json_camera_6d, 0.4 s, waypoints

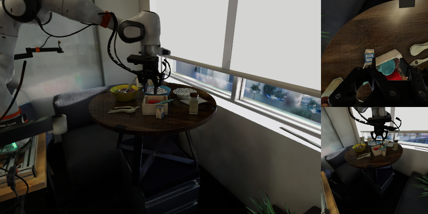R -49 -76 946, -2 93 37, -89 -19 42, 55. Camera 449, -1 -92 -40
{"arm": {"position": [-0.049, -0.076, 0.946], "rotation": [-0.464, 0.319, -0.826, -0.885, -0.190, 0.424], "gripper": 0.055}}

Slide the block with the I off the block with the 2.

{"arm": {"position": [-0.005, -0.055, 0.956], "rotation": [-0.362, 0.377, -0.853, -0.932, -0.136, 0.336], "gripper": 0.052}}
